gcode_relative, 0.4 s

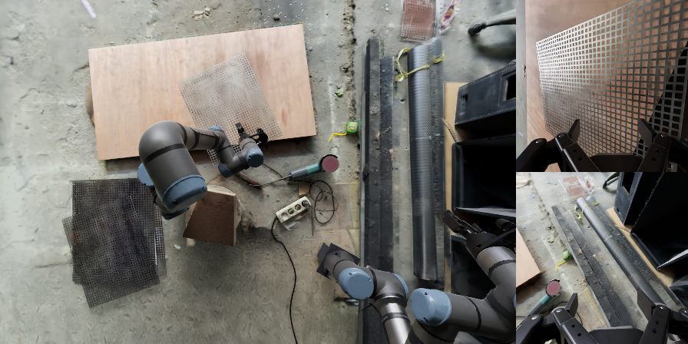R 375 -541 599, 49 0 -87, -1 -100 -1, 88. L 357 269 135, 34 47 -82, -50 -65 -58, 87. Camera 181 68 1331, 3 2 -100, 47 -88 -1

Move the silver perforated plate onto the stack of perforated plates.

T2 G91 G1 X-24.2 Y-32.0 Z-49.3 A3.0 B-2.3 C-0.1 S87.6
